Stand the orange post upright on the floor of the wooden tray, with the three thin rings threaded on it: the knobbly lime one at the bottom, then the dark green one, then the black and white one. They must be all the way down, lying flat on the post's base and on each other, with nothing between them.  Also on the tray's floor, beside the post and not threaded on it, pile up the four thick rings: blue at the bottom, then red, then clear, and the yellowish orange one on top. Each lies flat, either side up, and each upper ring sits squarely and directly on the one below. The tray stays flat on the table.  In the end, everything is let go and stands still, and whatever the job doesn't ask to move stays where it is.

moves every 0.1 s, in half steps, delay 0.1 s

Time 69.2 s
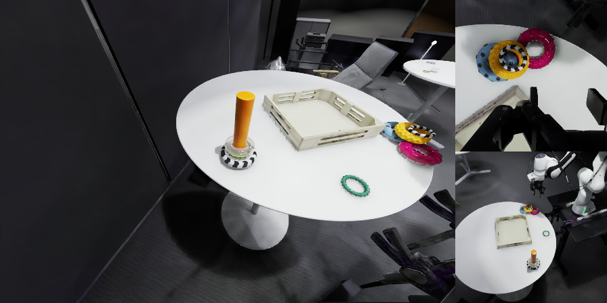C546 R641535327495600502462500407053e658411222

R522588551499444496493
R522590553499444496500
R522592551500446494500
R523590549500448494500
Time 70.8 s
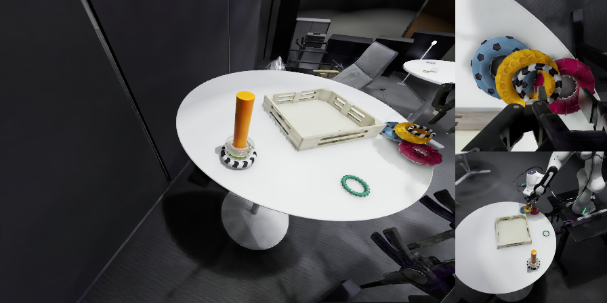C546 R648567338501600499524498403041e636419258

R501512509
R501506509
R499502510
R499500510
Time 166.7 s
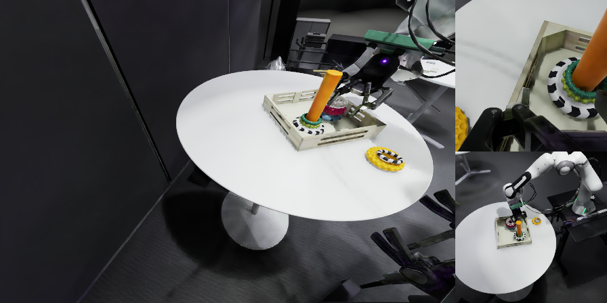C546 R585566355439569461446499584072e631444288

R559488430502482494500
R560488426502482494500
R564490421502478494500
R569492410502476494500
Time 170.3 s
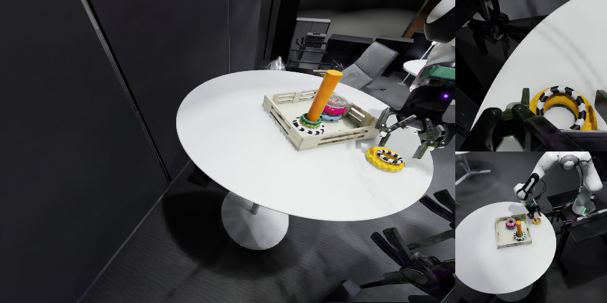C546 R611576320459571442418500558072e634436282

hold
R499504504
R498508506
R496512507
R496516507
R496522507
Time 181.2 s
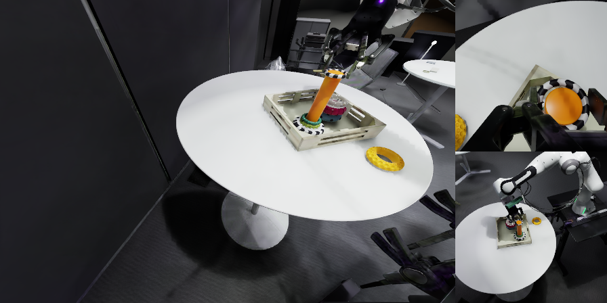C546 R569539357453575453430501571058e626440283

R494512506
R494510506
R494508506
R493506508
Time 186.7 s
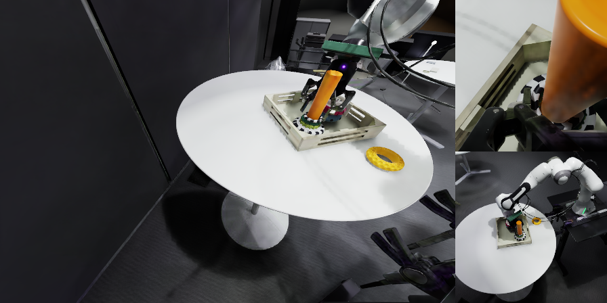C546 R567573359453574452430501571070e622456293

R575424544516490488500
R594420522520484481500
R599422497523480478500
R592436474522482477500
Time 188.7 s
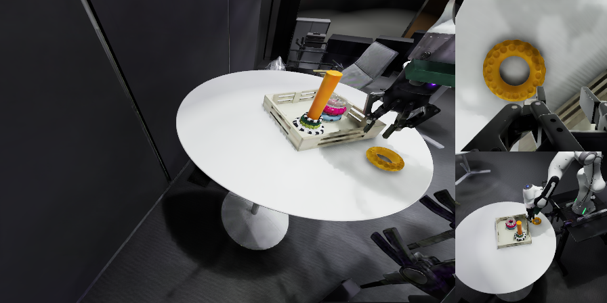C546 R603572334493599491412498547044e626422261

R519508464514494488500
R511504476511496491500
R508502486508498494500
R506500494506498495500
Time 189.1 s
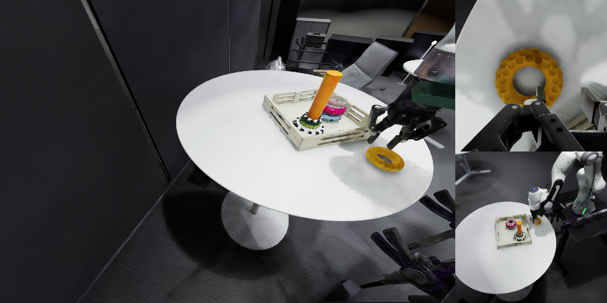C546 R606576329498600497410499544044e625422260

R504502499506500495500
R504506501506498495500
R502510501506498495500
R500512500
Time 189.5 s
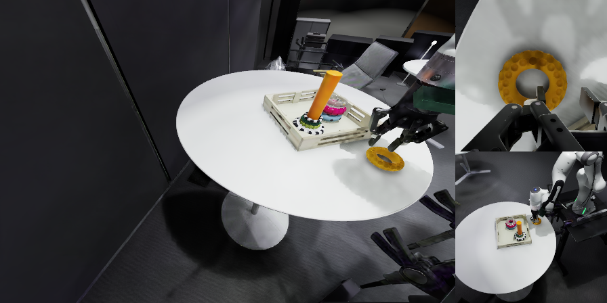C546 R607577329498600499410499543044e624422260

R499508502
R497504503
R497500503
R496496505
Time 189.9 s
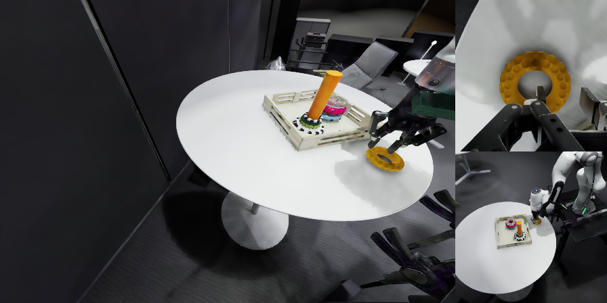C546 R607579328499600499410499543044e623423261

R496496505
R496496505
R497496503
R497496503
R499496502
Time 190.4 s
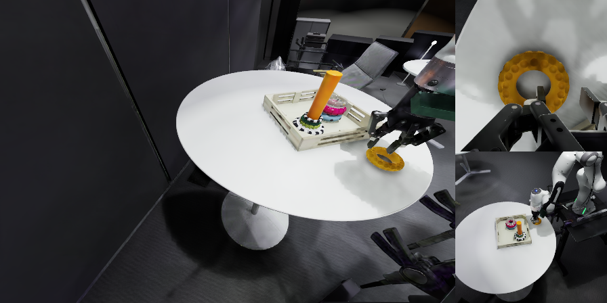C546 R606579328500600500409500542044e623423261

R501498502
R503498503
R503498503
hold
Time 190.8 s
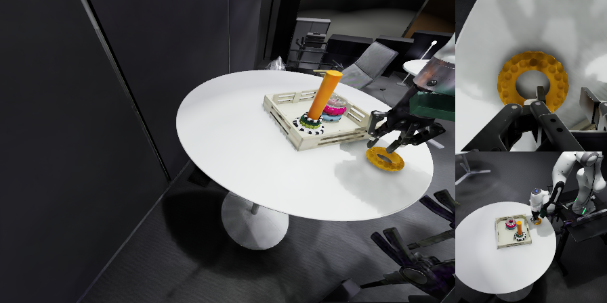C546 R607579328500600500410500543044e623423260

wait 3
R498504501
R495510503
R497510503
R495516503
R494522505
R494524505
R494528505
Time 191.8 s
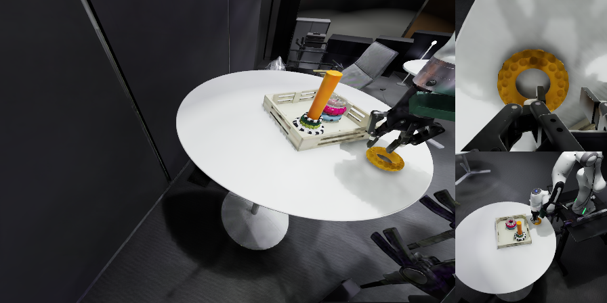C546 R607579329500600500410500543044e623423261

R495530503
R495526503
R495528503
R497528503
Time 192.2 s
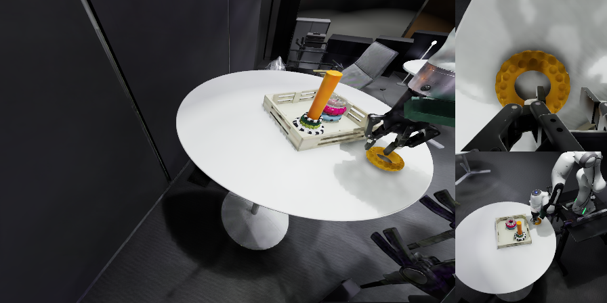C546 R606581329501600501409501542044e621425262

R497526503
R498528501
R498528499
R498524499
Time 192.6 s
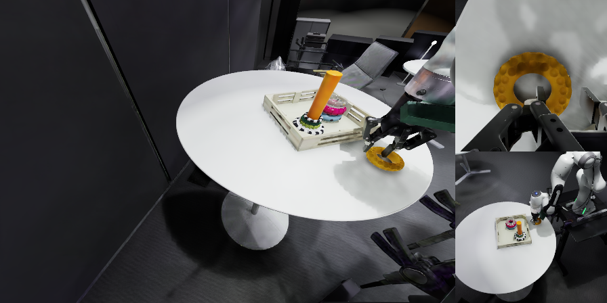C546 R606583329502600501409501542044e620426264

R498520501
R498516501
R497512503
R497512503
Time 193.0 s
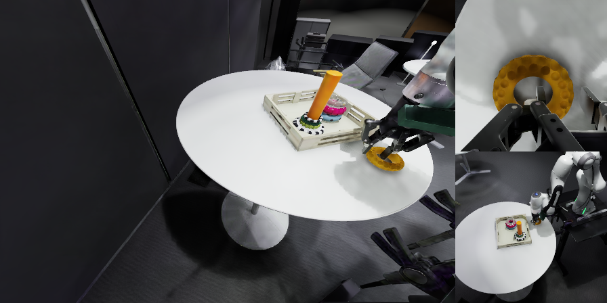C546 R606585328502600501409501542044e620427265

R499512504
R499510502
R501508502499498502460
R502504501499498502460
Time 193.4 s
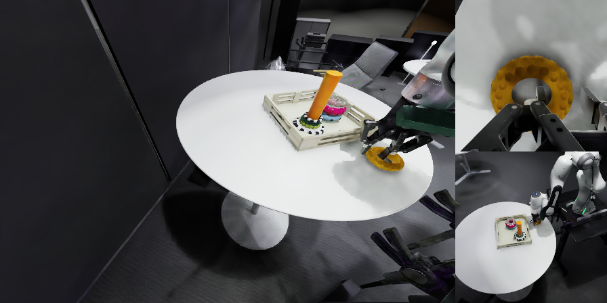C546 R606586329500600500410500543041e620427266

R500500500500500500460
R498498499500500500468
R498498499500500500476
R499498498500500500480
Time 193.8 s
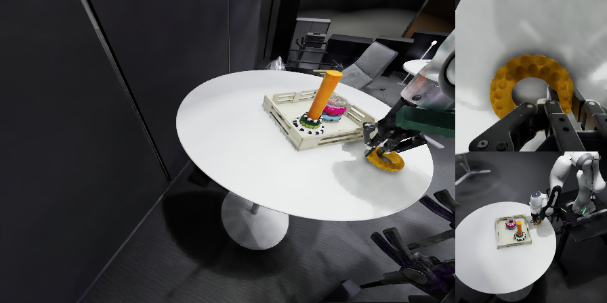C546 R606586329500600500410500543020e620428266

R499498498500500500481
R501498498500500500481
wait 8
R502478494
R503456490
R499420502
R496388513
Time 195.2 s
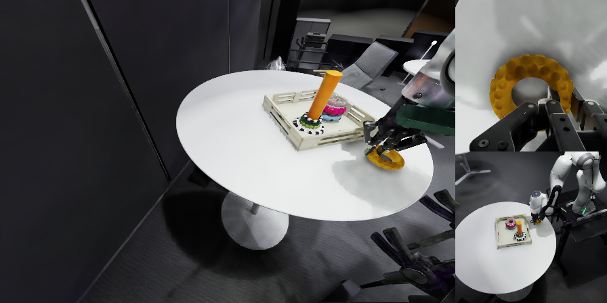C546 R606585330500600501410499543018e621426265

R487376544
R478376573
R475400589
R478428594497504495490
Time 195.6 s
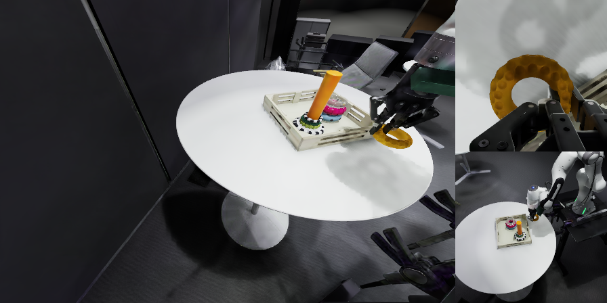C546 R603568337497600501409497541018e625421258

R481452590498504493490
R490476566497504491490
R493488571497504491490
R494492580497504491490
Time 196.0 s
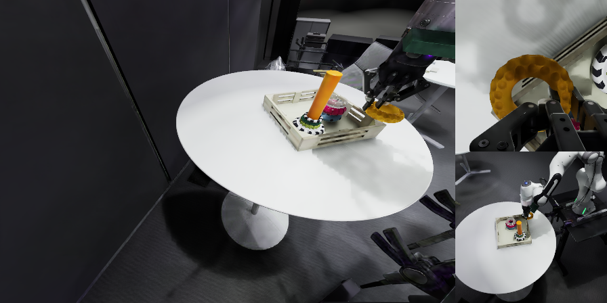C546 R598558349496600501409496541018e625421259

R492488594497504491490
R496492580497504491490
R493496584497504491490
R490498589497504491490
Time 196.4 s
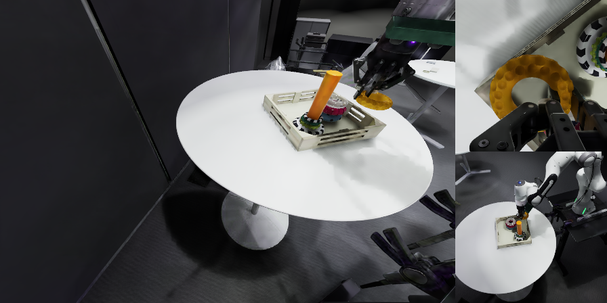C546 R595555358496600501409496541018e623424263

R487498598499504491490
R492502581498504493490
R489508584496504493490
R486514588496504493490
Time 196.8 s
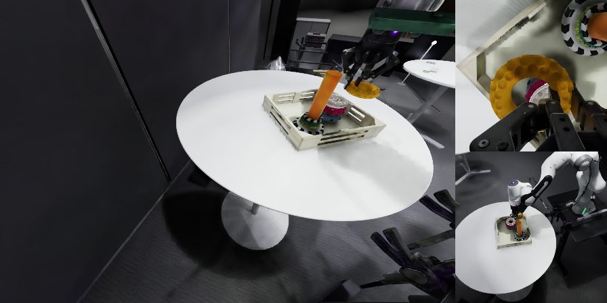C546 R593553370497600502409497541018e620429268

R482516593495504494490
R482528587497504495490
R486540573497506495490
R489544557497506497490
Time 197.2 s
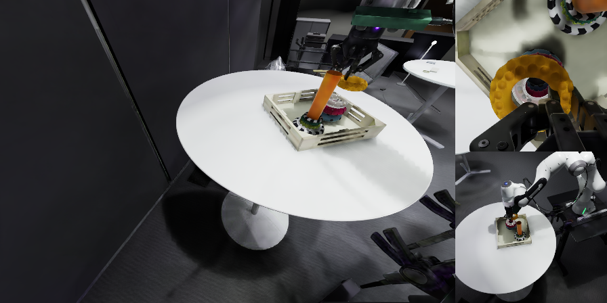C546 R590553381499600502409498541018e617436275

R493546538495506496490
R497544522494506498490
R500538513496506499490
R502530507496506499490
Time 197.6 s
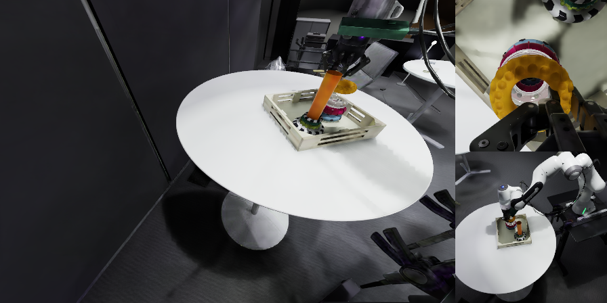C546 R589559385499600501409499541018e616441280

R503526505496506499490
R503526505
R503528505
R503530505
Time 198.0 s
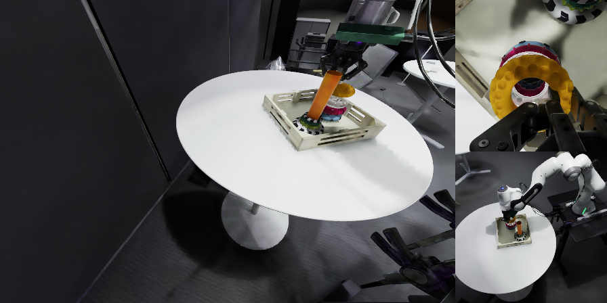C546 R589561385499600500409499541018e615443281

R502524507
R501520509
R503514511
R503512511
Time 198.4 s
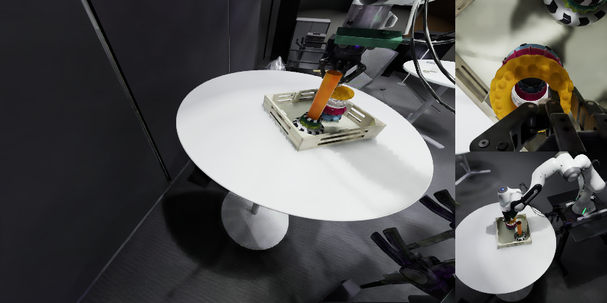C546 R589563385500600499409500541018e615444281

R503512511
R501512509
R502510507
R501506504
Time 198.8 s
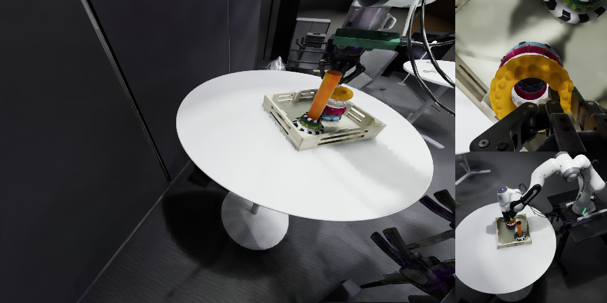C546 R589564386499600499409499542018e615445282

hold
hold
R501496498
R503496497
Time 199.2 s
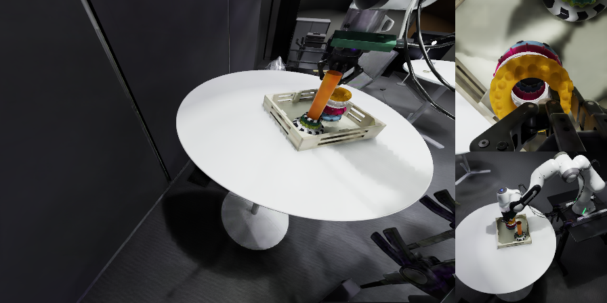C546 R589565386499600500410499543018e615446283

R503498497
R503498497
R503498497
R503498497
R503498497
R503498497
R501498496
R501498496
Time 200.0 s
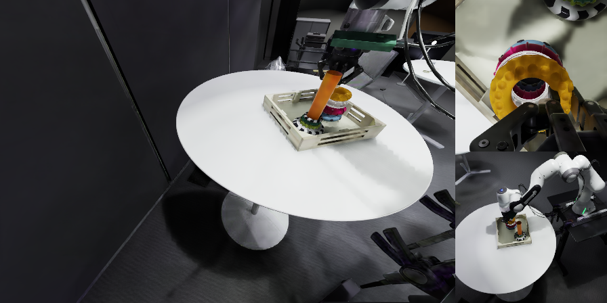C546 R589565386500600500410500543018e615446283

R501498496
R501498496
R501498496
R501498496
R501498496
R501498496500500500526
R501498496500500500526
R501498496500500500526
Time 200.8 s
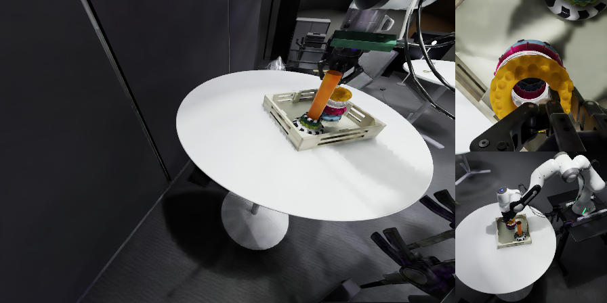C546 R589565386500600500410500543022e615446283

R501498496500500500518
R501500496500500500509
hold
hold
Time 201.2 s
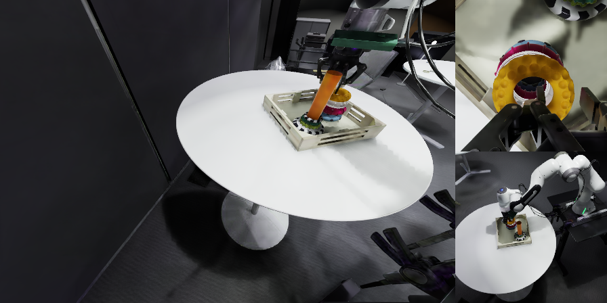C546 R589565386500600500410500543044e615445283

hold
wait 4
R501480498
R502460494
R502422492
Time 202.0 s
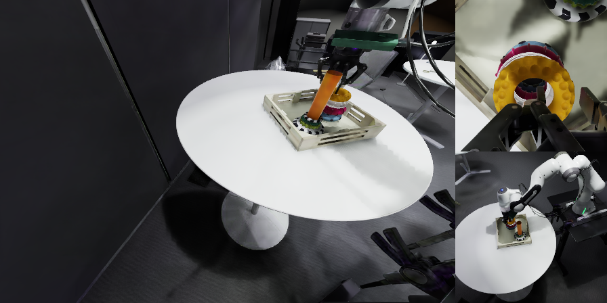C546 R589564386500600500410500543044e615444282

R505390491
R506388487
R508398488
R508436488
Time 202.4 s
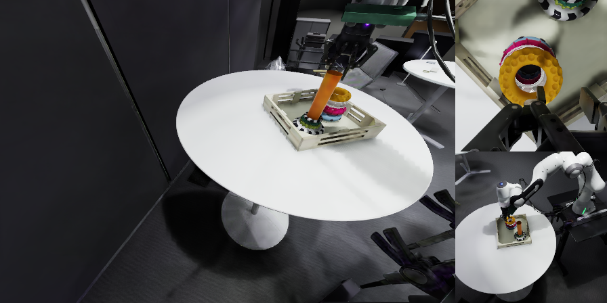C546 R588550386499600501410498543044e617439278

R507472490
R507498492
R506508494
R506508495
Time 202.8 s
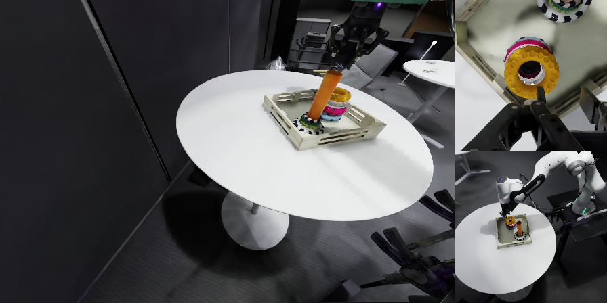C546 R589544385498600501410498543044e619436276

R504504499
R503502503
R501500504
R500502506
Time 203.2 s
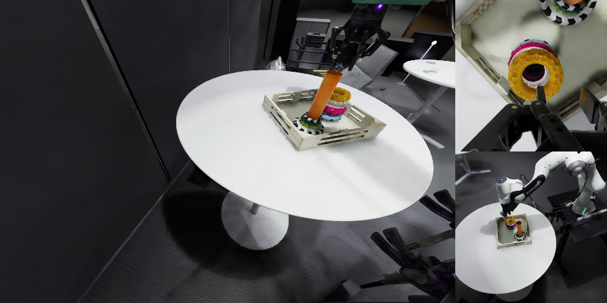C546 R590544384500600500410500543044e619436276

R498502506
R498502506
R496500505
R496500507
R496498505
R499500504
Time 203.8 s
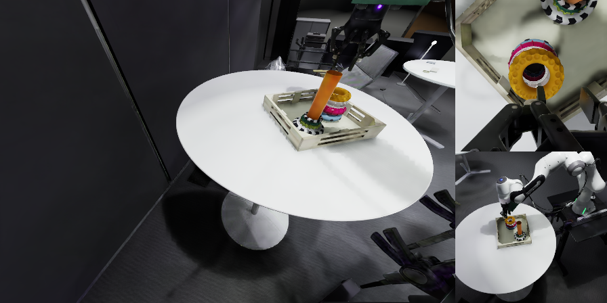C546 R590544384500600500410500543044e618436276

hold
hold
hold
hold
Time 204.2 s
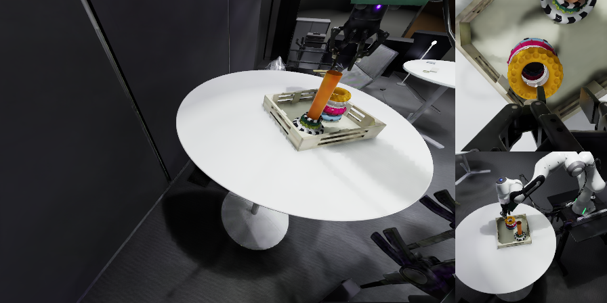C546 R589544385500600500410500543044e618436276

hold
hold
hold
hold
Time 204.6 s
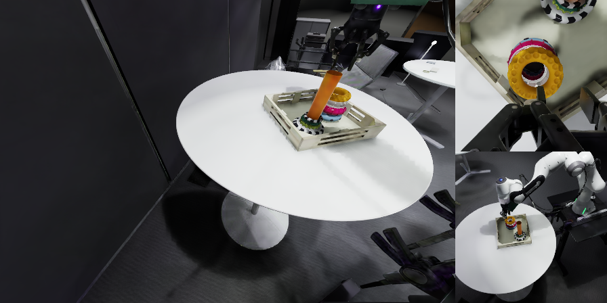C546 R590544385500600500410500543044e618436276

hold
hold
hold
hold
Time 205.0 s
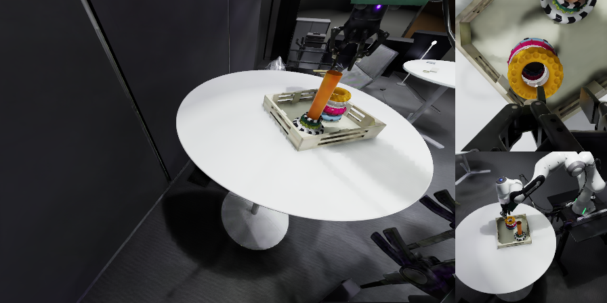C546 R590544385500600500410500543044e618436276

hold
hold
hold
hold
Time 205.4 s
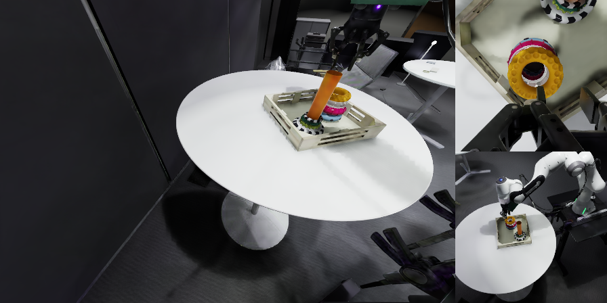C546 R590544385500600500410500543044e618436276

done
